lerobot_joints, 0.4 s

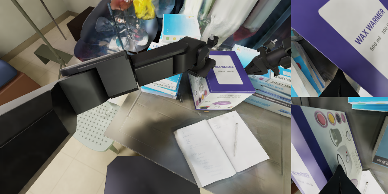R joints -39 57 45 -83 -103 -32 67, 562 -364 139, 15 46 -88, -36 -80 -48, 0. L joints 54 2 -75 76 64 24 -62, 550 -187 145, 15 -48 -86, -73 -65 23, 0. Torso joints 82. Base. Camera 217 25 555, 49 1 -87, 0 -100 -2
{"right_j1.pos": -38.8, "right_j2.pos": 57.0, "right_j3.pos": 44.9, "right_j4.pos": -82.9, "right_j5.pos": -103.0, "right_j6.pos": -32.1, "right_j7.pos": 66.8, "right_grip.pos": 0, "left_j1.pos": 54.3, "left_j2.pos": 2.4, "left_j3.pos": -75.2, "left_j4.pos": 76.1, "left_j5.pos": 64.1, "left_j6.pos": 24.1, "left_j7.pos": -61.8, "left_grip.pos": 0, "t1.pos": 82.0, "forward.pos": 0.0, "left.pos": 0.0, "turn_left.pos": 0.0}

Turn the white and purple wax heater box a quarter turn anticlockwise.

{"right_j1.pos": -42.7, "right_j2.pos": 58.9, "right_j3.pos": 44.8, "right_j4.pos": -86.6, "right_j5.pos": -103.4, "right_j6.pos": -37.2, "right_j7.pos": 70.7, "right_grip.pos": 0, "left_j1.pos": 57.6, "left_j2.pos": 2.4, "left_j3.pos": -73.4, "left_j4.pos": 79.6, "left_j5.pos": 64.7, "left_j6.pos": 27.6, "left_j7.pos": -65.5, "left_grip.pos": 0, "t1.pos": 82.0, "forward.pos": 0.0, "left.pos": 0.0, "turn_left.pos": 0.0}
